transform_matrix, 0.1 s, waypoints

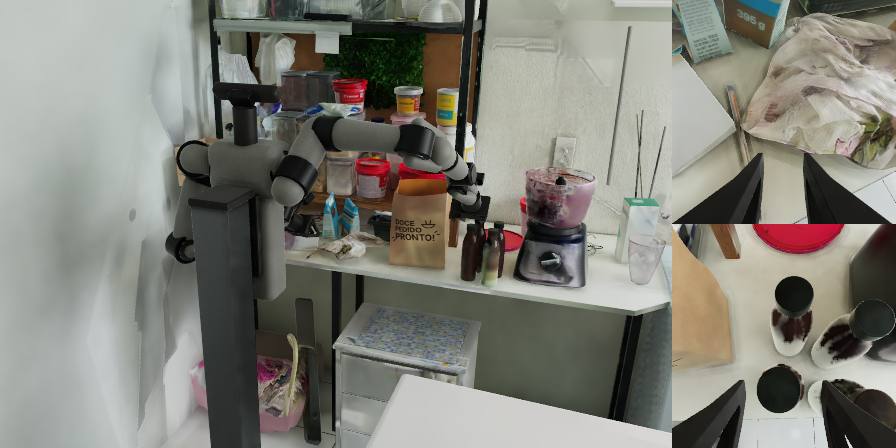R 492 -498 202, 67 1 -74, 2 -100 0, 47. L 467 16 90, 72 -35 -60, -34 -93 14, 25. Base. Camera -1315 -800 838, 87 36 -34, 38 -92 0
right matrix: 0.741 0.017 0.671 0.492 0.013 -1.000 0.011 -0.498 0.671 0.001 -0.741 0.202; gripper: 0.047
left matrix: 0.604 -0.345 0.719 0.467 -0.108 -0.929 -0.355 0.016 0.790 0.137 -0.598 0.090; gripper: 0.025
base: 0.000 0.000 0.000

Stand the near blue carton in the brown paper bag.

right matrix: 0.751 0.021 0.660 0.492 -0.001 -0.999 0.033 -0.498 0.660 -0.026 -0.751 0.232; gripper: 0.048
left matrix: 0.604 -0.259 0.754 0.468 -0.037 -0.954 -0.298 0.027 0.796 0.152 -0.585 0.080; gripper: 0.026
base: 0.000 0.000 -0.001
